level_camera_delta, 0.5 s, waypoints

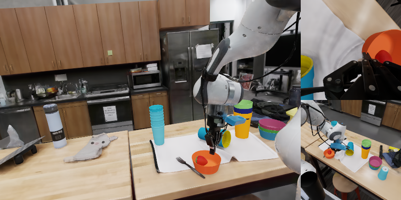R 234 445 685, -18 96 -19, -69 -26 -68, 3. Camera 494, -3 25 97, 99 10 0

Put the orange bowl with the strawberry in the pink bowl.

R527441496503500498497
